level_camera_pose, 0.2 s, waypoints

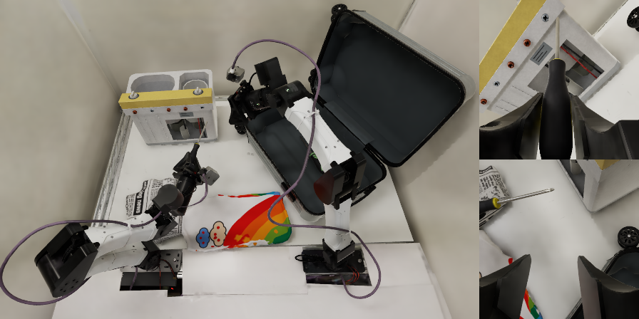R -31 651 576, -77 56 30, 43 12 89, 50. L -177 737 468, 28 -8 96, 67 73 -13, 27. Camera 949, -2 85 53, 100 2 0
R492663394423556530543512589050 L456684367528492596567573487027

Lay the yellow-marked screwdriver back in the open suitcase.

R492670389426566515521502598050 L461683366541488590547588490000
